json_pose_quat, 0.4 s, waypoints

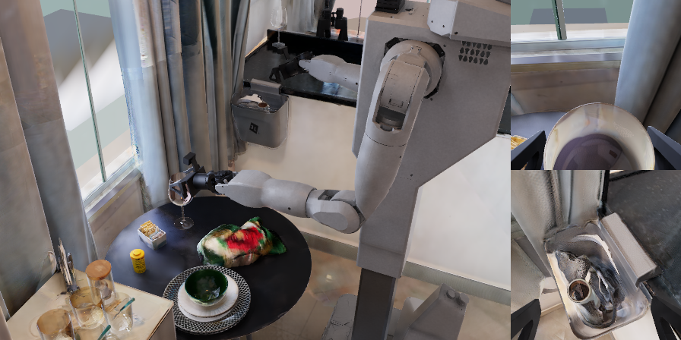R 671 -628 278, 75 -33 -57, -40 -91 -1, 88. L 719 168 196, 95 -8 -31, -8 -100 1, 79. Base. Camera -199 1527 1349, 34 -75 -56, -91 -42 0
{"right": {"position": [0.671, -0.628, 0.278], "rotation": [0.093, 0.868, -0.185, 0.452], "gripper": 0.088}, "left": {"position": [0.719, 0.168, 0.196], "rotation": [0.027, 0.808, -0.031, 0.588], "gripper": 0.079}, "base": [0.000, 0.000, 0.000]}

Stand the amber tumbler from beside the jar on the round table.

{"right": {"gripper": 0.090}, "left": {"position": [0.722, 0.168, 0.199], "rotation": [0.027, 0.807, -0.033, 0.589], "gripper": 0.090}}
